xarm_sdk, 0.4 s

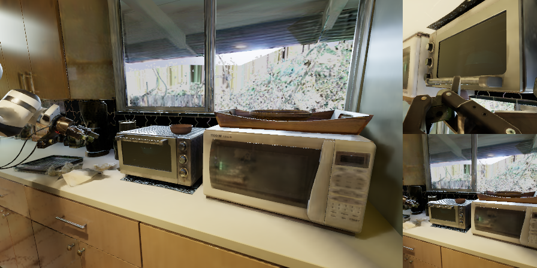R 598 284 241, 63 -61 -48, 69 73 -2, 88. Camera 128 -546 411, 86 48 -18, 49 -87 0
arm.set_servo_cartesian([598.4, 283.7, 240.5, -178.0, 61.1, 138.3])
arm.set_gripper_position(850)

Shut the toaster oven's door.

arm.set_servo_cartesian([580.4, 286.3, 243.8, -179.7, 60.0, 136.2])
arm.set_gripper_position(846)
